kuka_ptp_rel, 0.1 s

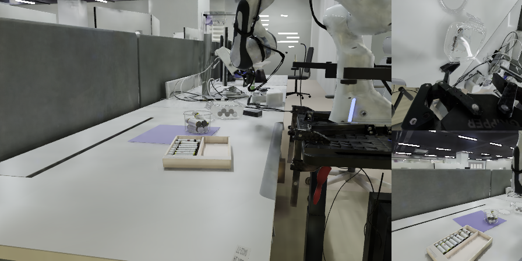R joints 40 39 -60 -150 36 193 96, 411 -361 186, 17 -69 -71, 56 -52 64, 88. Camera 228 1377 306, 21 -96 -20, -98 -21 0

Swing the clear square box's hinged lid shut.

END
